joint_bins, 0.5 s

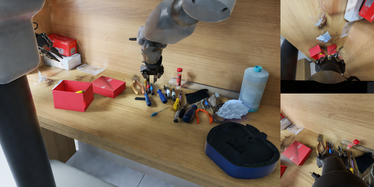R joints -17 17 -54 106 80 -23 16, 466 -265 41, 50 24 -83, 43 -90 0, 20. L joints 82 -63 -33 -123 -159 5 -75, 297 80 149, 23 -73 -64, 93 -4 38, 20. Camera -392 -636 541, 77 38 -51, 44 -90 0

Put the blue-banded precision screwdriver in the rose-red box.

128 128 128 127 128 128 127 58 128 128 128 128 128 128 128 58
